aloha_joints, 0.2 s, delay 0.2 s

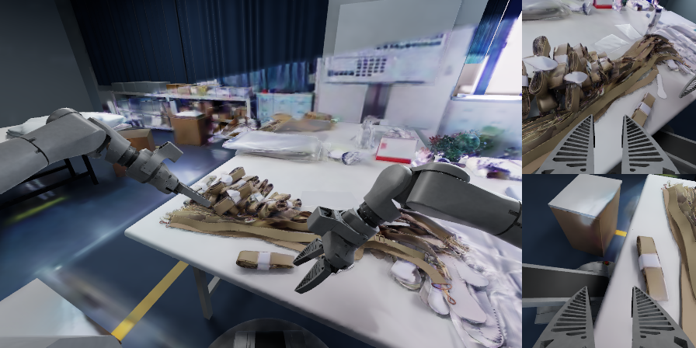R joints -59 -66 -34 -134 23 -54 59, 137 -78 108, 5 54 -84, 100 -9 0, 72. L joints 28 63 47 -88 -39 50 -64, 348 216 209, 25 -63 -73, -82 -54 19, 48. Base. Camera -239 24 607, 89 0 -46, -1 -100 -1
[0.487, 1.107, 0.829, -1.529, -0.683, 0.876, -1.115, 0.40, -1.022, -1.145, -0.586, -2.333, 0.402, -0.945, 1.033, 0.60, 0.000, 0.000, 0.000]

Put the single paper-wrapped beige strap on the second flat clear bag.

[0.487, 1.107, 0.829, -1.529, -0.683, 0.876, -1.115, 0.40, -1.022, -1.145, -0.586, -2.333, 0.402, -0.945, 1.033, 0.60, 0.020, 0.001, 0.005]
